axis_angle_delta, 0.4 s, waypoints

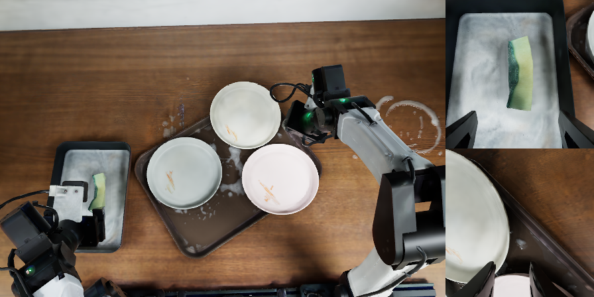R 398 -157 69, 30 31 -90, -28 -88 -39, 30. L 197 311 98, 61 -2 -79, -3 -100 0, 70. Camera 32 21 894, 35 -1 -93, -3 -100 0

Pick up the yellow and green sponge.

right position: 2.5 2.1 -4.6; rotation: 0.63 -0.71 0.30 0.8; gripper: 2.9
left position: 3.8 -0.2 -5.9; rotation: -0.37 0.91 0.19 0.6; gripper: 6.9
